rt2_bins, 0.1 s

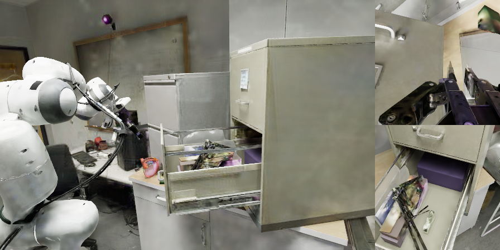R 522 188 375, 43 -34 -84, 57 82 -4, 20. Camera -170 -598 659, 80 55 -23, 56 -83 -5

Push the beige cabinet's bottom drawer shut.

0 129 112 131 131 128 127 197
